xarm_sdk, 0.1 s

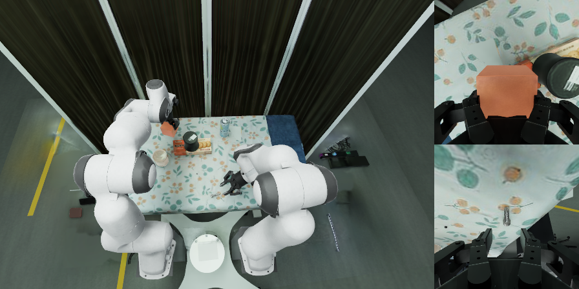R 254 -96 72, -21 68 -70, -95 -30 0, 40. L 573 197 202, 2 -1 -100, -36 -93 1, 59. Camera -106 -23 1238, 47 -3 -88, -3 -100 2
right.set_servo_cartesian([254.1, -96.0, 72.2, -179.7, 45.2, -72.4])
right.set_gripper_position(401)
left.set_servo_cartesian([573.3, 197.3, 202.2, 179.5, -1.2, -21.0])
left.set_gripper_position(587)

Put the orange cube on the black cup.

right.set_servo_cartesian([253.9, -96.0, 72.1, -179.7, 45.2, -72.4])
right.set_gripper_position(403)
left.set_servo_cartesian([554.8, 168.9, 225.7, 180.0, -0.1, -20.7])
left.set_gripper_position(188)
